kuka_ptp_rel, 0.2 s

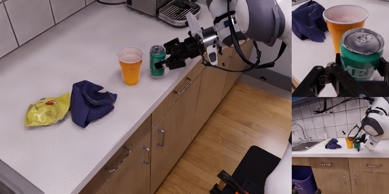R joints -34 34 -13 -107 82 103 40, 591 -286 263, 69 62 -37, 66 -75 -3, 58. Camera 93 427 949, 43 -56 -71, -79 -61 0

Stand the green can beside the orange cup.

PTP_REL {A1 0.17, A2 0.24, A3 0.23, A4 -0.29, A5 0.55, A6 0.29, A7 -0.85}
GRIP(17.6)
